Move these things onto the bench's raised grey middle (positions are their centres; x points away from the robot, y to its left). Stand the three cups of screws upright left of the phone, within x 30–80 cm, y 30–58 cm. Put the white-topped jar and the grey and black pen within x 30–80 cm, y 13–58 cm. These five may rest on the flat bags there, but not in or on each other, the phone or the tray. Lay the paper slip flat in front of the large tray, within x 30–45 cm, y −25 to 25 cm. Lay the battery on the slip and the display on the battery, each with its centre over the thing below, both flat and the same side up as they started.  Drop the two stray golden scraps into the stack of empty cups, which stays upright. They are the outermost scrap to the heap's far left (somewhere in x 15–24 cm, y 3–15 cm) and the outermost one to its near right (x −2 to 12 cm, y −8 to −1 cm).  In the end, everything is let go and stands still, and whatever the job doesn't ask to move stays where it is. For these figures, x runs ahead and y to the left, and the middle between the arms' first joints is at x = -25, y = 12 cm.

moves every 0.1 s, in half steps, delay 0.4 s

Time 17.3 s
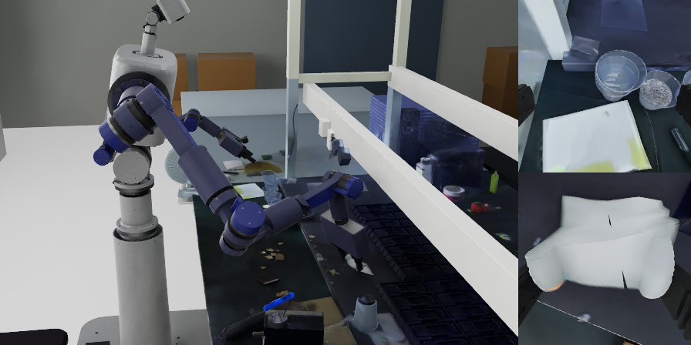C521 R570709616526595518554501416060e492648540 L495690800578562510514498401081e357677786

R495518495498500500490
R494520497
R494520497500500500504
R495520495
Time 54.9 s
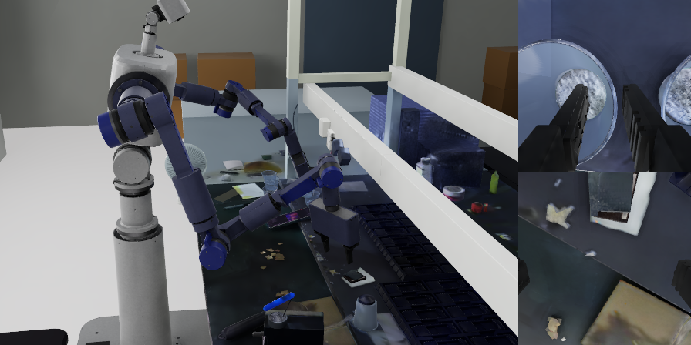C521 R559698611516598512562500422082e476675589 L549711769532593517514513402019e473627825

L487462492
L485456492
L455448503
L426444511
L452468507
L491494505
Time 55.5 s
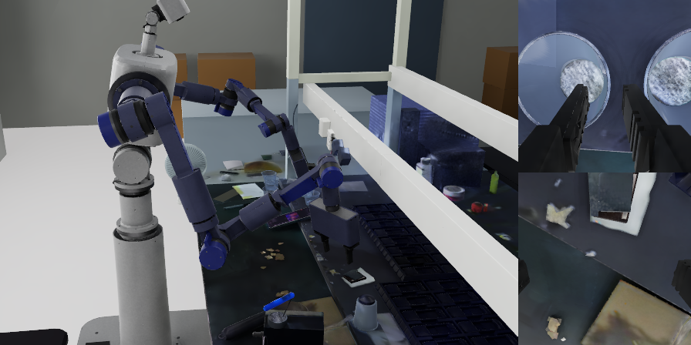C521 R559698611516598512562500422082e476675589 L546705767532593517514513402019e473626826

hold
hold
L473520506e484516512
L409560517502500500500e446552535
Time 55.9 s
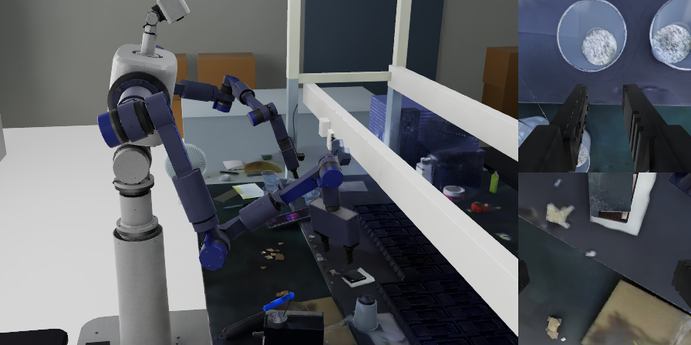C521 R559698611516598512562500422082e476675589 L536697769532593517514513402019e469625833

L359582524e418572549
L378564516500500500500e427556540
L446526508e465522519
L489506504
hold
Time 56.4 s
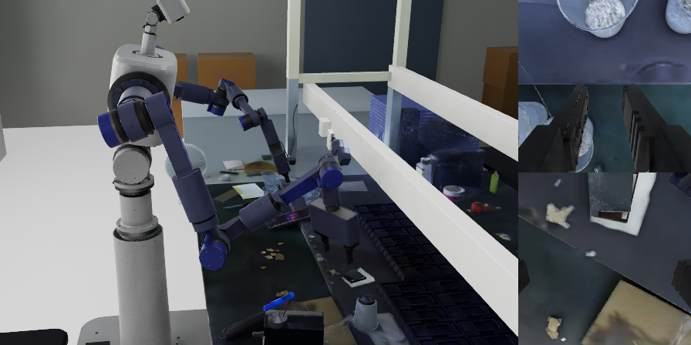C521 R559698611516598512562500422082e476675589 L520706771533593517514513402019e463630836

hold
hold
L502506502
L502512502
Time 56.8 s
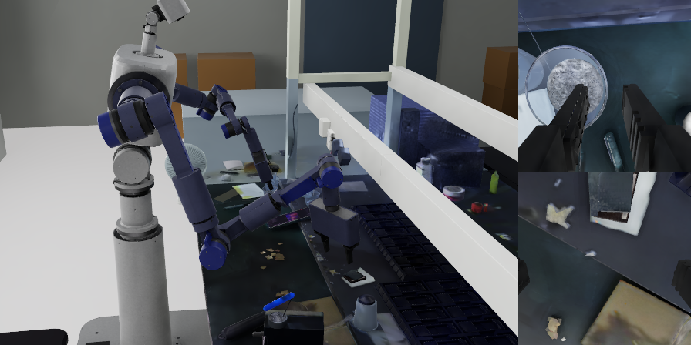C521 R559698611516598512562500422082e476675589 L513710772533593517514513402019e456635840

L499512504
L499512504
L501516504
L502520502
L502520502
L502520500
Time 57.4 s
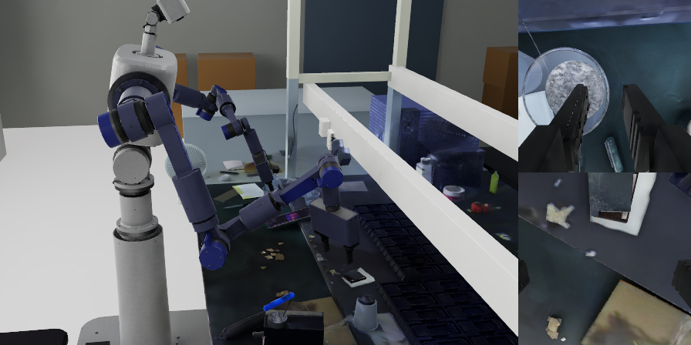C521 R559698611516598512562500422082e476675589 L513712773533593517515513402019e456636840

L502514500
L500508500
L502504500
L502504500
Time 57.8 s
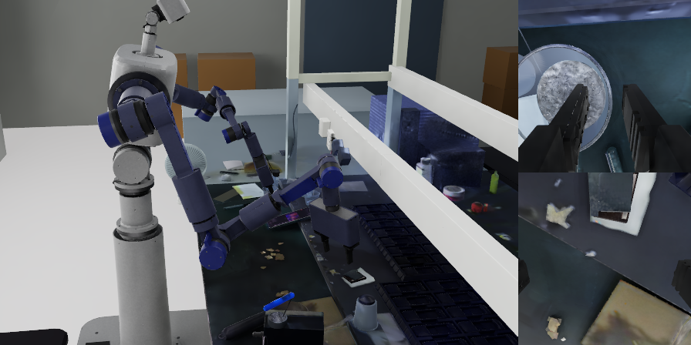C521 R559698611516598512562500422082e476675589 L514716774533593517515513402019e455637840

L500502500500502500481
L498502500500502500481
L500500500500500500494
L500500500
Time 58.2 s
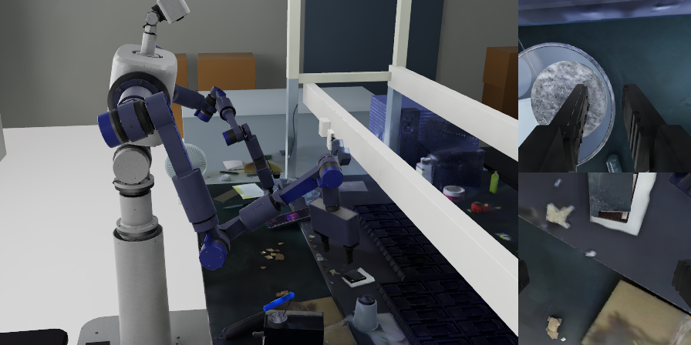C521 R559698611516598512562500422082e476675589 L514718774533593518515513402019e455637840

hold
hold
L501494494
L502486488
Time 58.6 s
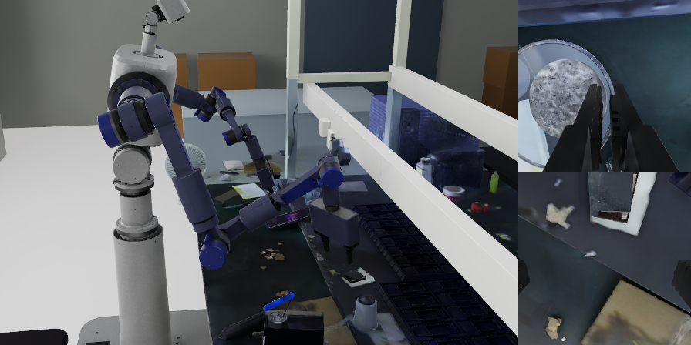C521 R559698611516598512562500422082e476675589 L514718774533593517514513402004e455637840

L499456490
L501428492
L522430530
L539440566
L526466546
L506490511
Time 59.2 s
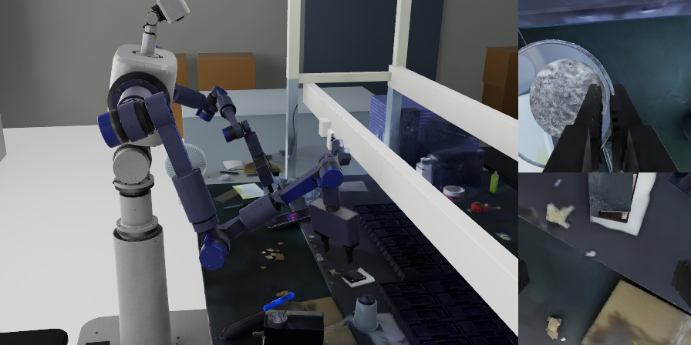C521 R559698611516598512562500422082e476675589 L513712772532593517514513402004e456635840

hold
hold
hold
L514508502500500502497e508492497
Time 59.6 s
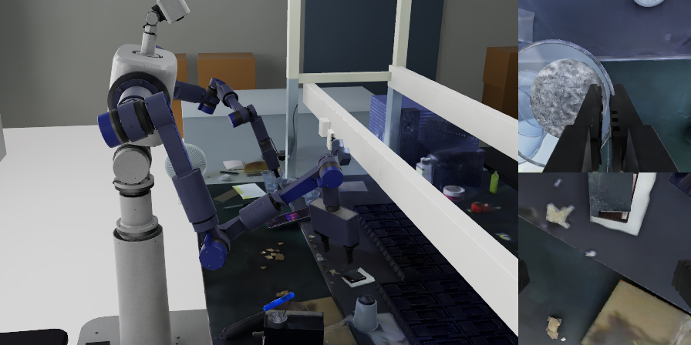C521 R559698611516598512562500422082e476675589 L519701780533593517515513402004e455629845

L549526511499502504497e525474492
L593534528e543452484
L617526544e549440481
L616510549501498496497e545442480
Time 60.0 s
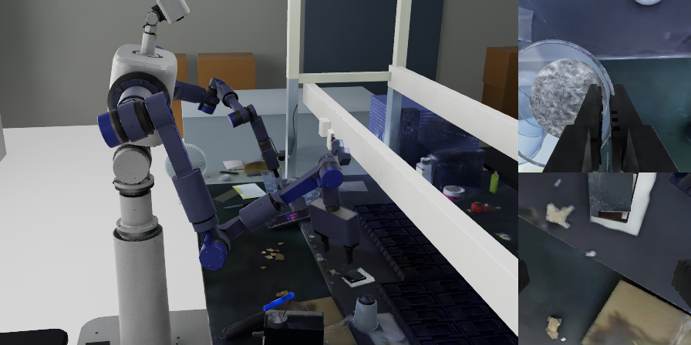C521 R559698611516598512562500422082e476675589 L519702780532593517514513402004e457627844

L581498538e528460486
L534494517e511484494
L506498503
hold
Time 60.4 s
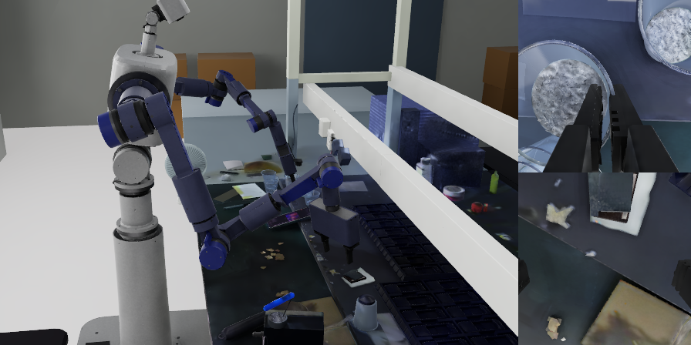C521 R559698611516598512562500422082e476675589 L538708787531593517513513402004e463620842

hold
hold
L500510500
L500520500
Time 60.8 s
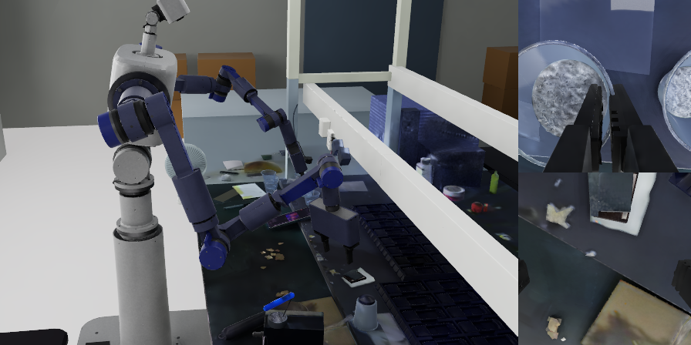C521 R559698611516598512562500422082e476675589 L546708790532593517514513402004e466616841

L500518500
L500512500
L500504500500498500516
L500500500500500500516
L500500500500500500509
hold
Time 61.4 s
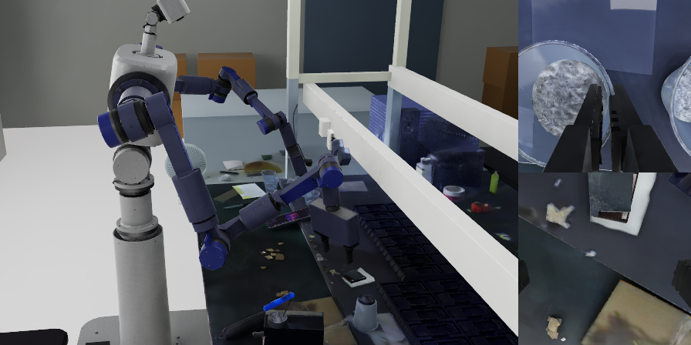C521 R559698611516598512562500422082e476675589 L546711790533593517514513402004e467617840

hold
hold
L496486497
L491472495
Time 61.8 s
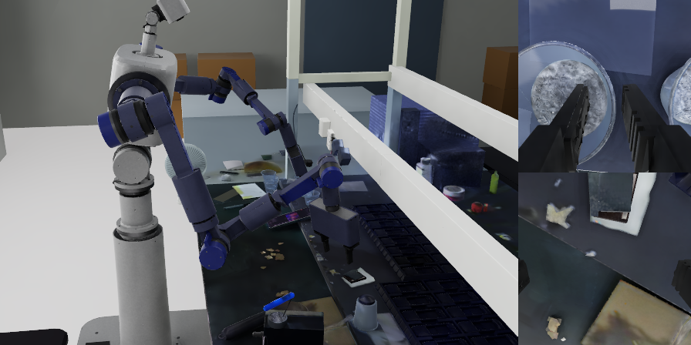C521 R559698611516598512562500422082e476675589 L546711790533593517514513402019e467617840

L487462492
L485456494
L466450469495506495525
L448444444491514491525
L466468467495510495513
L493492495
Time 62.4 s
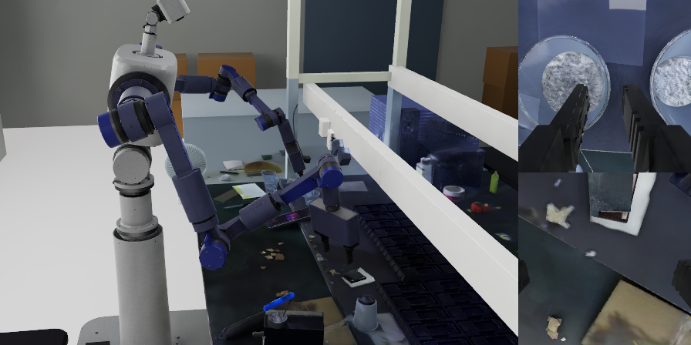C521 R559698611516598512562500422082e476675589 L543705789532593517514513402019e466615841

hold
hold
hold
L490512488e503506496
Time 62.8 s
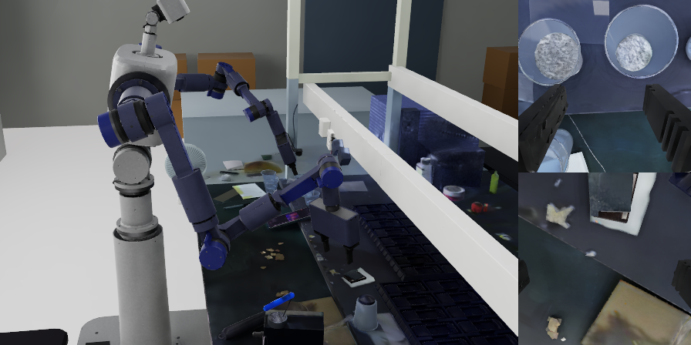C521 R559698611516598512562500422082e476675589 L536697781537592511508509401044e463613845

L464542458503504496500e508520485
L430570423501510492500e514534474
L402580395495514491500e515544468
L388572384489514492500e513548464
L392554395487514494500e511542469
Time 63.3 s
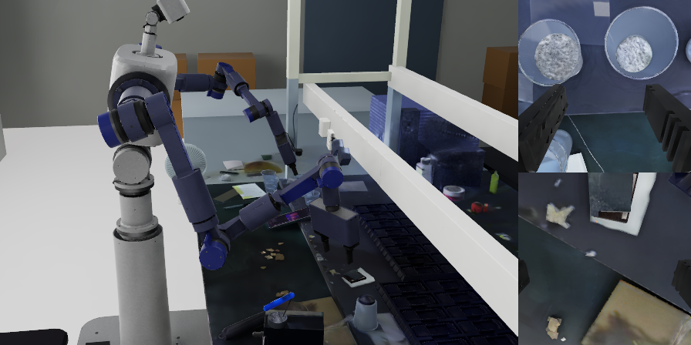C521 R559698611516598512562500422082e476675589 L534700778538592512508509401044e464615843

L425530430488510498500e505526481
L474510474496506499500e501510492
L495502495
hold
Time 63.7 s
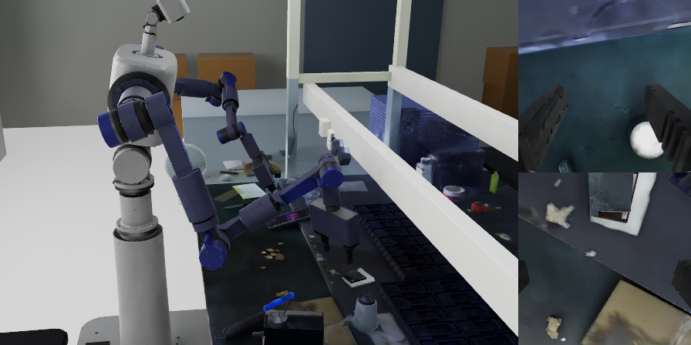C521 R559698611516598512562500422082e476675589 L514714758544590504501504400044e466622838

hold
hold
L502506500
L504512501
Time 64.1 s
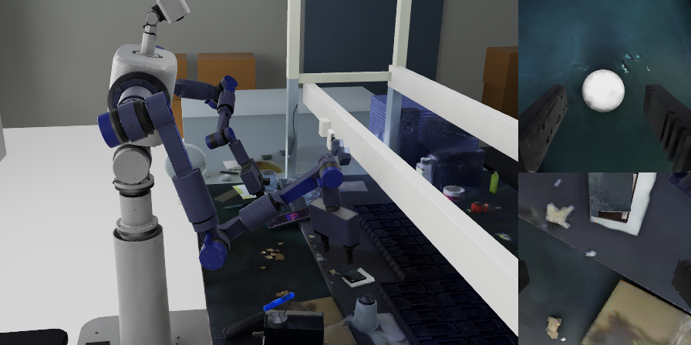C521 R559698611516598512562500422082e476675589 L507717752544590499497500400044e467625836

L504514501
L504514501
L504514501
L504516501
L502518500
L502518498
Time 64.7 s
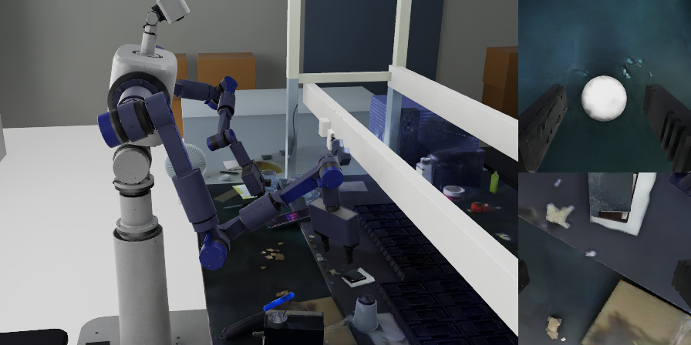C521 R559698611516598512562500422082e476675589 L508719752545589499497500400044e467626835

L502512498
L502508500
L500506500
L500504500
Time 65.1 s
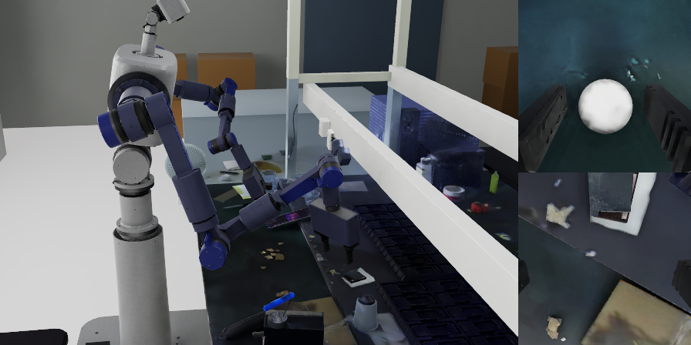C521 R559698611516598512562500422082e476675589 L509722752545589499497500400044e467627835

L500502500500500500478
L500502500500500500478
L500500500500500500489
L500500500500500500494
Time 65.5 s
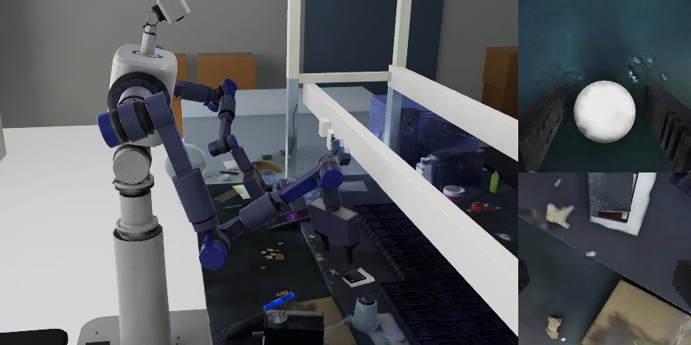C521 R559698611516598512562500422082e476675589 L510724752545589499497500400044e467628834

L500500500500500500494
L500500500500500500494
L500482500500500500505
L500464500
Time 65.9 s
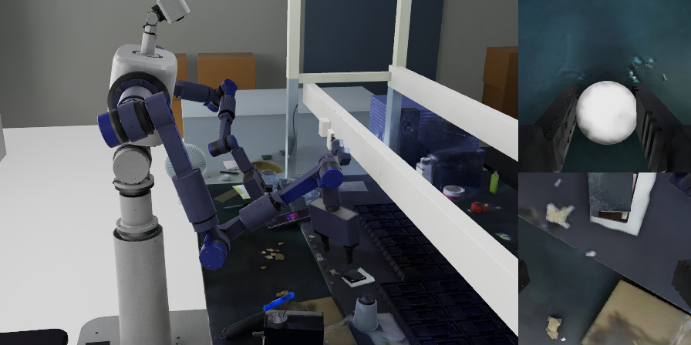C521 R559698611516598512562500422082e476675589 L510724752545589499497500400028e467628834

L500454500
L502446500
L530442474500494500500
L558442448500490500500
L566442437500490500500
L564440435500490500500
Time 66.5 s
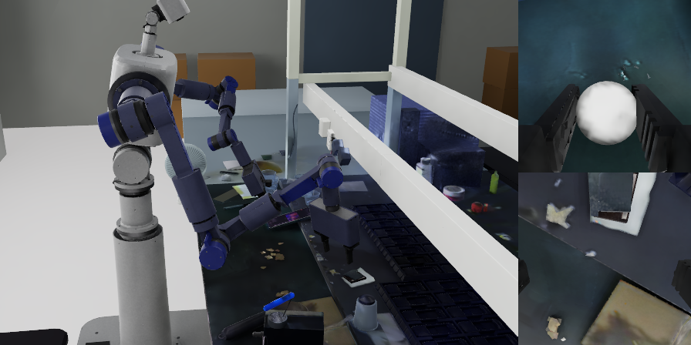C521 R559698611516598512562500422082e476675589 L509715751544590499496500400028e470624833

L536464461
L509492491
hold
hold
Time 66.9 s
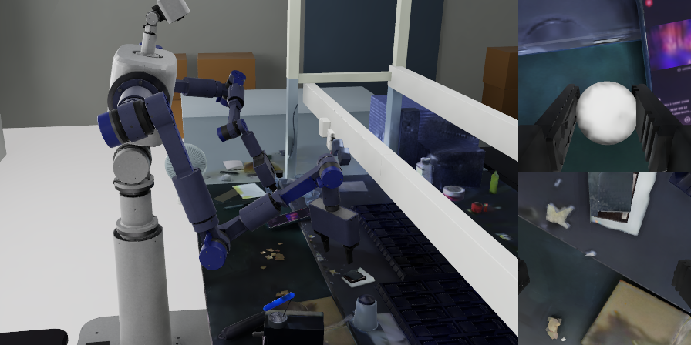C521 R559698611516598512562500422082e476675589 L522703740544590502504501400028e478617825

hold
L510502498e500504498
L539506494500498498500e502512488
L570512490e503524476
L595516490500496498500e505532468
L602520491500492498500e504538460
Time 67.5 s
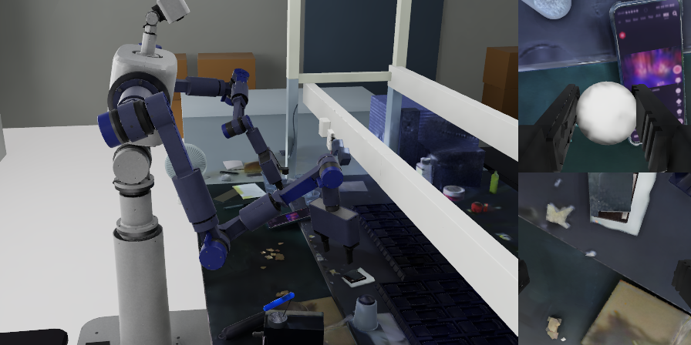C521 R559698611516598512562500422082e476675589 L524701738544590502505500400028e481616820

L602524497500492500500e502542458
L594526504498492502500e500540460
L574530509498492502500e497536463
L553526510500494502500e498528469
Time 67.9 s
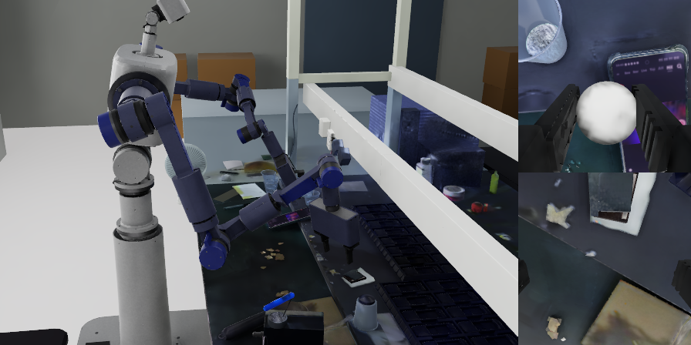C521 R559698611516598512562500422082e476675589 L541704737546589505508501400028e481621815

L529516506e499518480
L510506503e499508494
hold
hold
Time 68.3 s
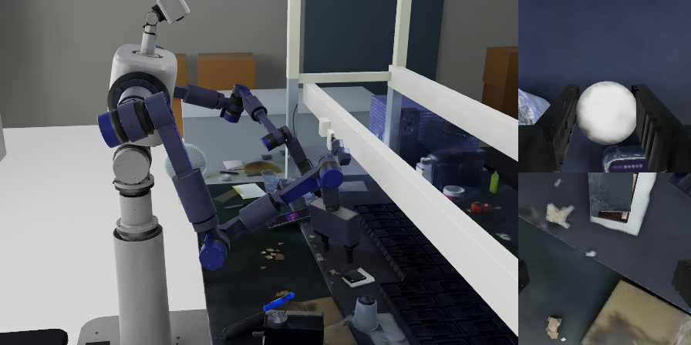C521 R559698611516598512562500422082e476675589 L559709739545589507513501401028e481628807

hold
hold
L500508500
L500514498
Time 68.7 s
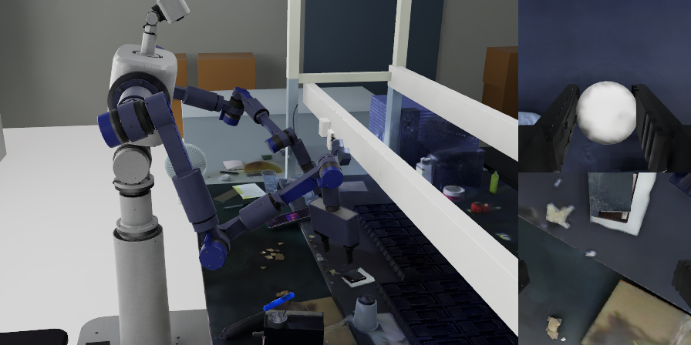C521 R559698611516598512562500422082e476675589 L562711739544589507514501401028e481631805

L500516498
L500518500
L500518500
L500518500
L498514500
L498510500
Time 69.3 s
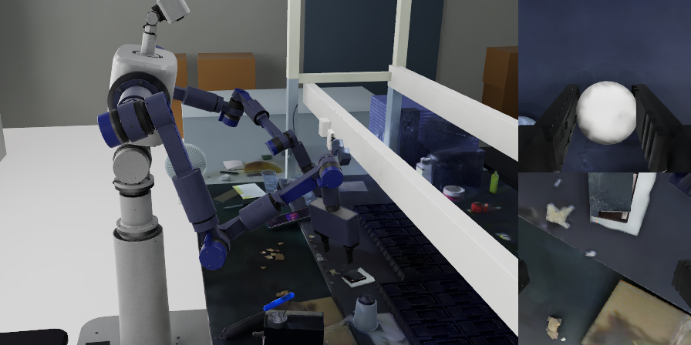C521 R559698611516598512562500422082e476675589 L562714739544589507514500401028e481632804

L500504500500498502514
L500502500500498502510
hold
hold
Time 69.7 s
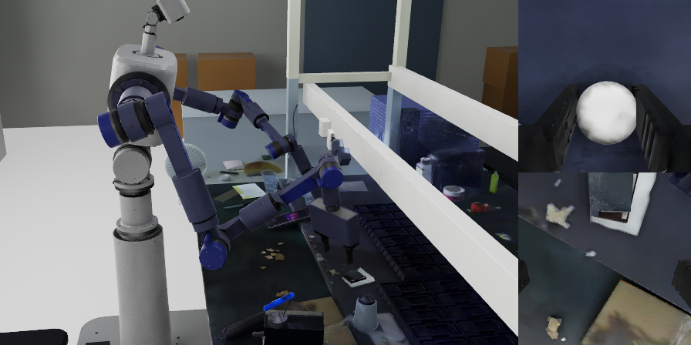C521 R559698611516598512562500422082e476675589 L562716739544589507514500401028e480633804

hold
hold
L494486499
L486472498
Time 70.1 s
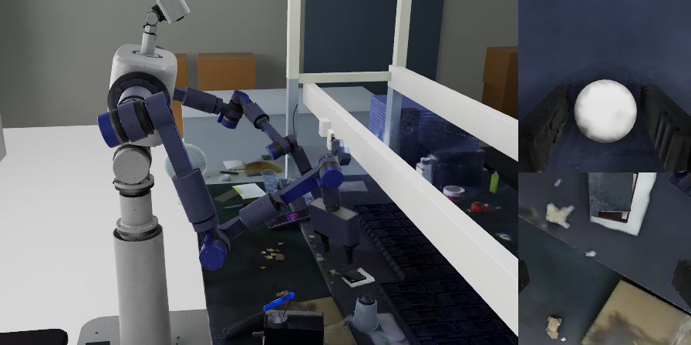C521 R559698611516598512562500422082e476675589 L562717739544590507515500401039e480633803

L482462497
L480456499
L451446493500494500488
L421442486500488500488
L414444483498488500494
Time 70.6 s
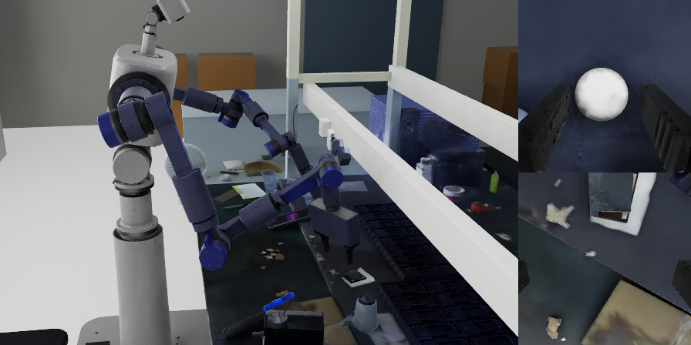C521 R559698611516598512562500422082e476675589 L559714738543590507514501401039e480632805

L414444483498488502500
L451468493500494502500
L488492498
hold
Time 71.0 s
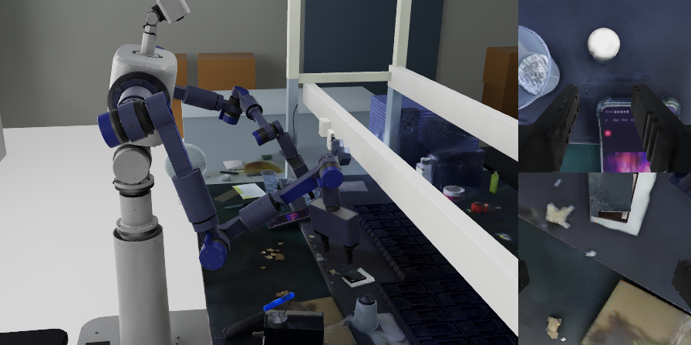C521 R559698611516598512562500422082e476675589 L547702735543590509520500402029e480630808

hold
hold
L490510511502498498500e495504505
L460534537504494499500e482516528
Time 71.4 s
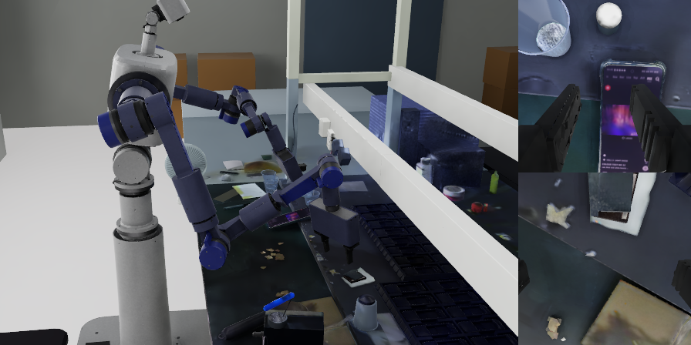C521 R559698611516598512562500422082e476675589 L538697734542590510525499403028e479630810

L419562567506488499500e462528555
L380580587504486499500e445536573
L351580593502484500500e431536585
L335572589499484504500e425532582
L340554573495484505500e426526574
L365534555493486505500e437518557
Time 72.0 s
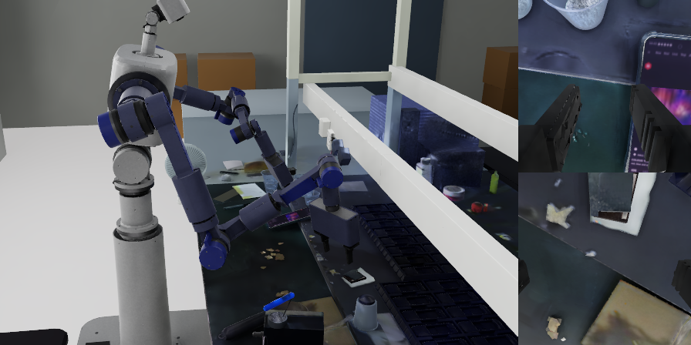C521 R559698611516598512562500422082e476675589 L522707746543589516532501405028e472634819

L417516530495492503500e461510535
L470506512e486504512
L495502503
hold
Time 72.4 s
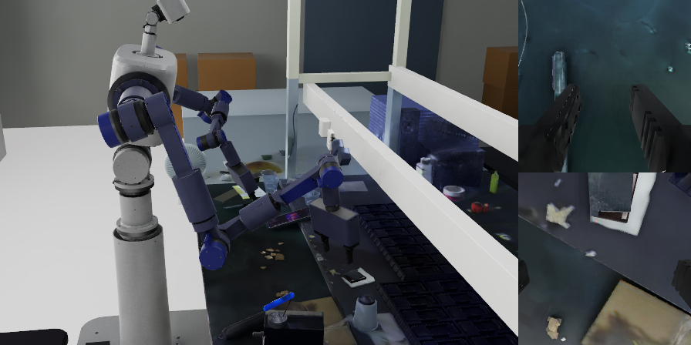C521 R559698611516598512562500422082e476675589 L490719762538591518543500410028e460640833

hold
hold
L500502500
L500504502
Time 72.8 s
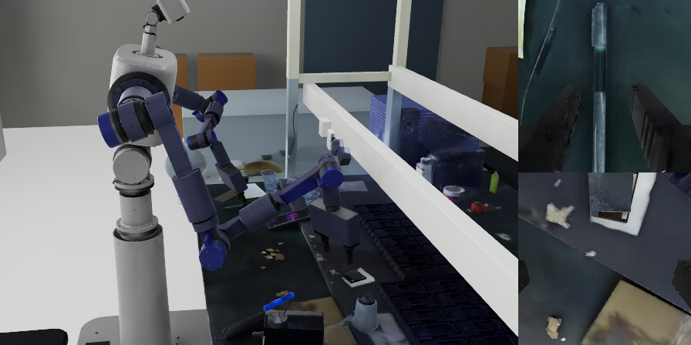C521 R559698611516598512562500422082e476675589 L486720763537591518544499410028e456641837

L499506504
L500506502
L500504502500502500500
L500504502
L500506502
L500506502
L499508504
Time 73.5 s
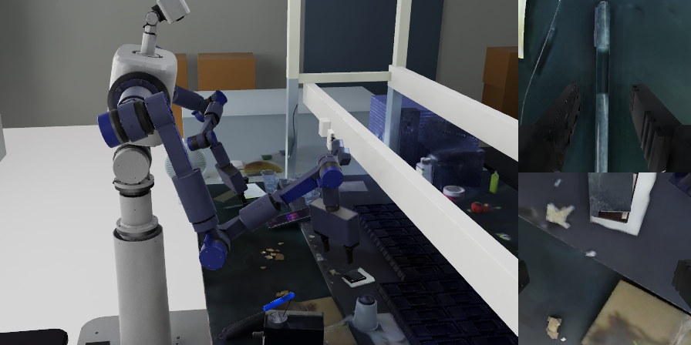C521 R559698611516598512562500422082e476675589 L486721764537591518544499410028e456641837

L500506502
L500506500
L500506500
L500506500
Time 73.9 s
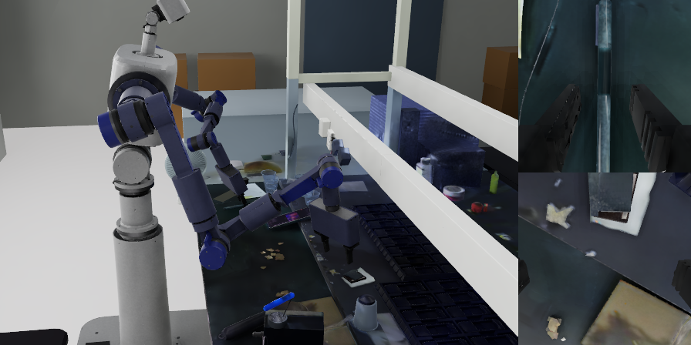C521 R559698611516598512562500422082e476675589 L486722764537591518544499410028e455641837

L500506500
L500506500
L500506500
L500506500
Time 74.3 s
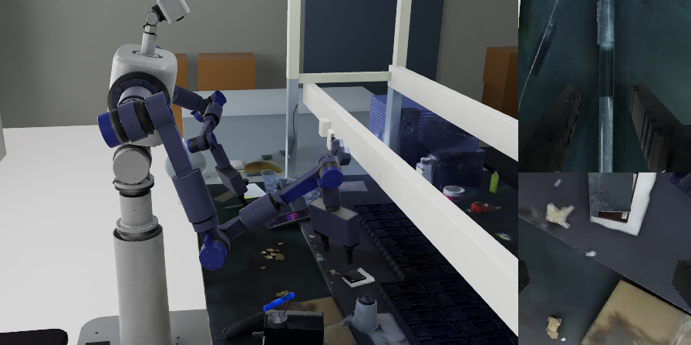C521 R559698611516598512562500422082e476675589 L486723765537591518544499410028e455641838

L500506500
L500506500
L500504500
L500504500
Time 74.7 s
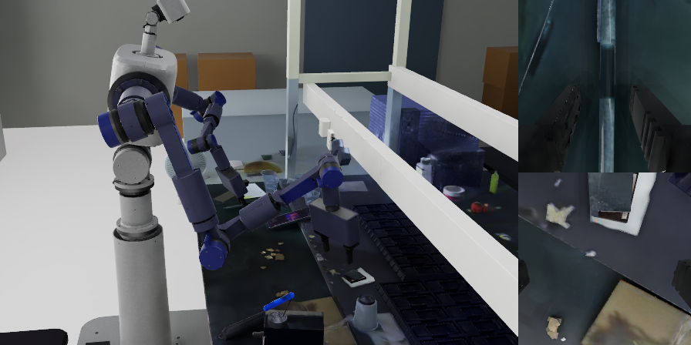C521 R559698611516598512562500422082e476675589 L486724765537591518544499410028e454641838

L500506500
L500506500
L500500500
hold
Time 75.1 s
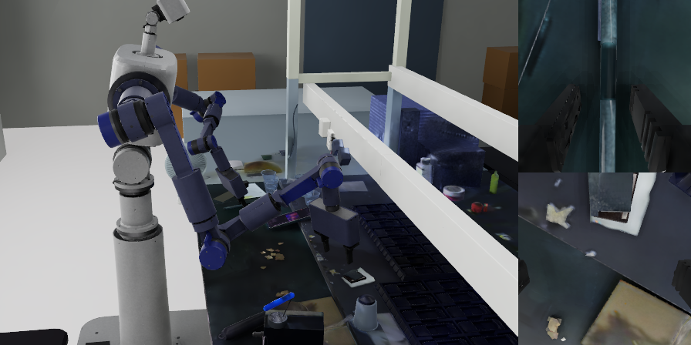C521 R559698611516598512562500422082e476675589 L486725765537591518544499410028e454642837

hold
L498498500
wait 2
L500500500500500500472
L498500500500500500472
L500498500500500500486
L500500500500500500493
